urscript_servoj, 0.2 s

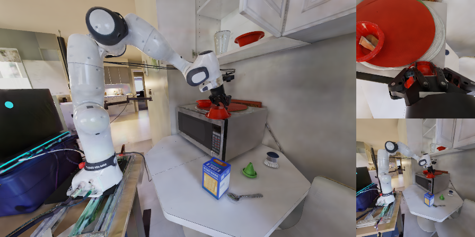R joints 33 8 -23 -117 26 152 143, 677 148 347, 44 26 -86, 50 -87 0, 47. Camera 300 -513 490, 13 95 -27, 99 -15 -4
servoj([0.5740, 0.1346, -0.3927, -2.0364, 0.4535, 2.6504, 2.5039])
rq_move(121)

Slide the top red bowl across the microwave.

servoj([0.5746, 0.1283, -0.3922, -2.0446, 0.4553, 2.6556, 2.4980])
rq_move(122)
